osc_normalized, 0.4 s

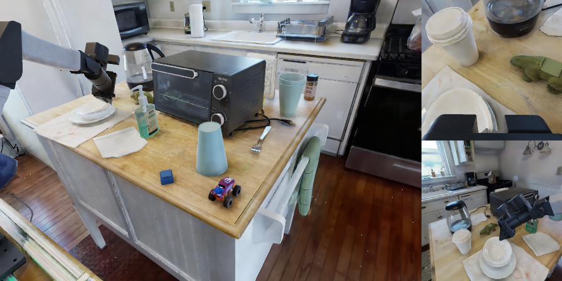R 530 250 62, 57 52 -64, 53 -83 -20, 5. Camera 7 -555 423, 70 46 -54, 52 -85 -5

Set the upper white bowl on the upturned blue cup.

[-0.008, -0.006, 0.075, 0.232, 0.207, 0.029, 1.00]
